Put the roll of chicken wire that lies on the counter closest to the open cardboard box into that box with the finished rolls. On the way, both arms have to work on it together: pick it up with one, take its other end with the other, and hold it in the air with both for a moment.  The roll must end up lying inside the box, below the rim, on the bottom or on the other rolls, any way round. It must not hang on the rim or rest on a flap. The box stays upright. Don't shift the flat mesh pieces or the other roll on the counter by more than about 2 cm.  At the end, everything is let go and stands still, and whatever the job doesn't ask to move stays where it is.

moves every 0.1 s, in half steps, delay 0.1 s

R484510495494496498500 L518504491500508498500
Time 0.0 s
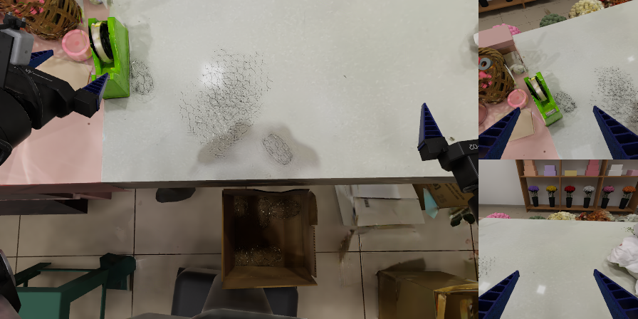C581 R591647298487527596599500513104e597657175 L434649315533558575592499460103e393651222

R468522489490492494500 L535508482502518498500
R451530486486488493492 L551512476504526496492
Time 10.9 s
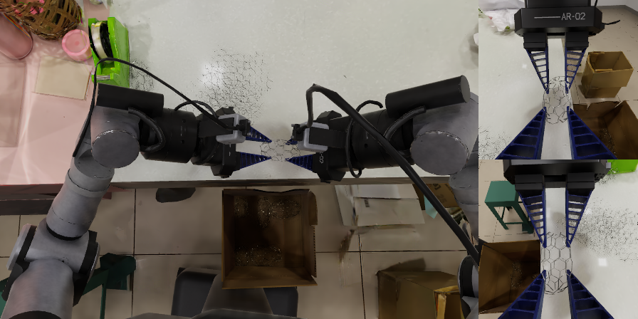C581 R524676280431572503504500600030e602638224 L518672281591542497496500400030e422665233

L500500500500500500494
L500500500500500500504
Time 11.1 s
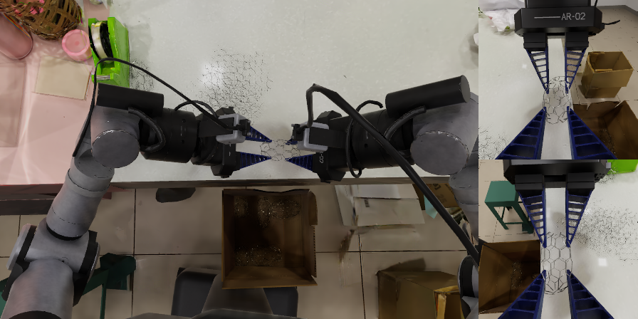C581 R524676280431572503504500600030e602638224 L518672281591542497496500400030e422665233

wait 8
L498500500500500500520
L496498500500500500520
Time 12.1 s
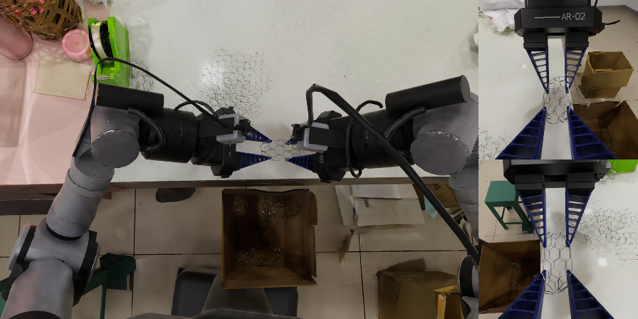C581 R524676280431572503504500600030e602638224 L518672281591542496496500400033e422665233

L490496500500500500520
L484492501500500500510
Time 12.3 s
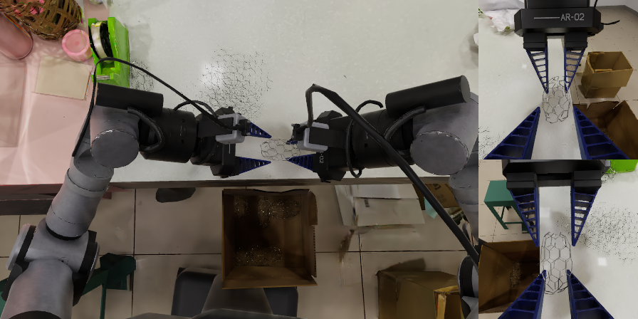C581 R524676281431572503504500600030e602638224 L517672281591542496496500400050e421665233

R499510482 L460482502500500500505
R500520466500500496500 L442474505
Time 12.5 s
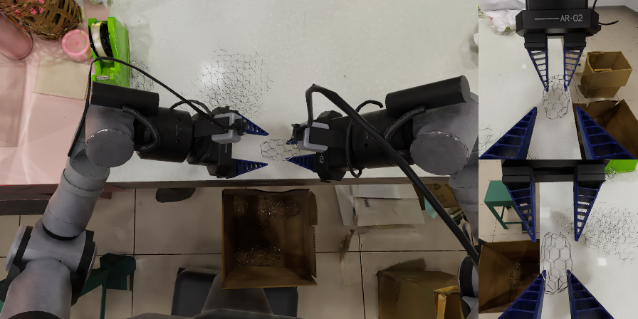C581 R524676280431572503504500600030e602638224 L515671281591542496496500400056e420664233

R503520470 L452480506
R502524460502498490500 L454478504
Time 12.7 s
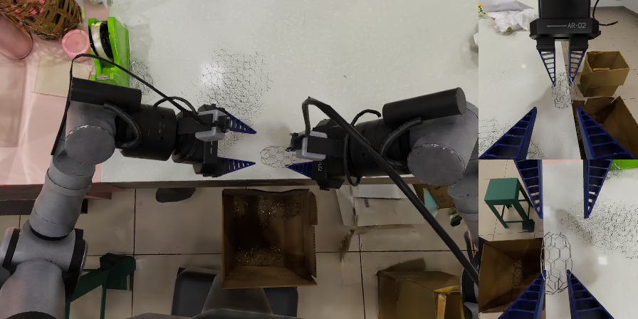C581 R524678277432573503504500600030e603639222 L509668281591542496496500400057e417663233

R506536446501498482500 L444474502
R503542436501498480500 L436472507
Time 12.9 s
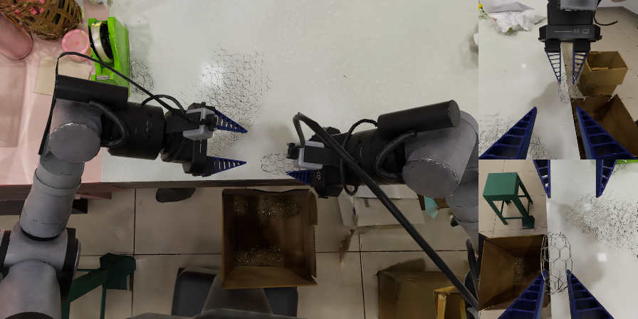C581 R525681273435576503504499600030e605639219 L504666281591542496496499400057e414662233

R500524460501498488500 L462484504
R500524458501496488500 L474490503
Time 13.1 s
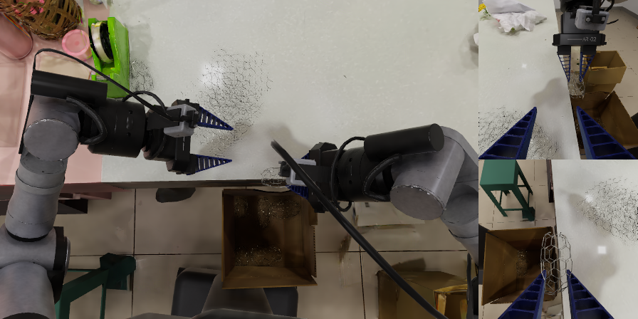C581 R525684267440580504504499600030e606639217 L499663282591542496496500400057e411660232

R504536450501498480500 L474488499
R503544434499498478500 L468486503
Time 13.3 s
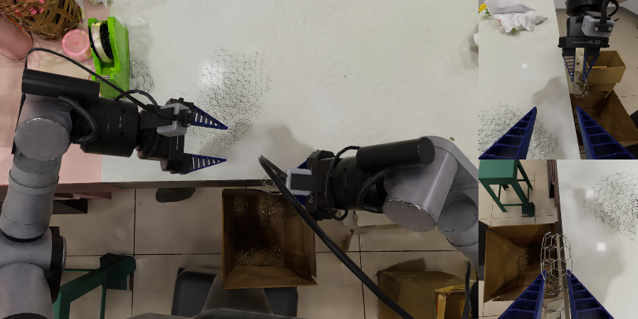C581 R525687264445583504504497600030e606639216 L496662282591542496496500400057e409659232

R502526460499498488500 L480492503
R502528462499496488500 L492498502
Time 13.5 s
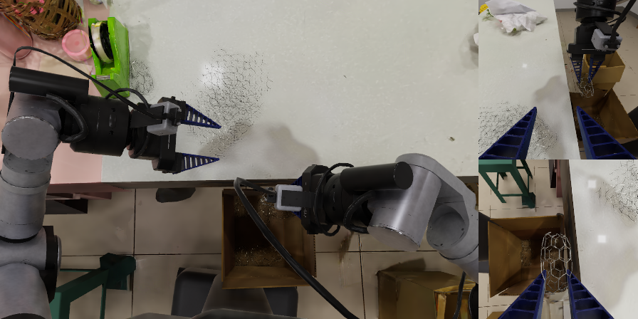C581 R525691258451587504503497600030e606640215 L493661282591542496496500400057e408659232

R506542454501498482500
R501550438501496480500
